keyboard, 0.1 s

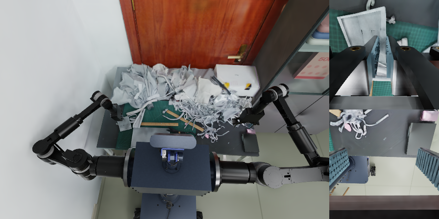R 466 1076 473, -1 100 0, 100 1 -2, 84. L -334 1256 631, 2 97 24, -10 -24 97, 8. Camera 1360, -1 87 49, 100 1 0

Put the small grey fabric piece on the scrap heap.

L> r17 w2 i2 x3
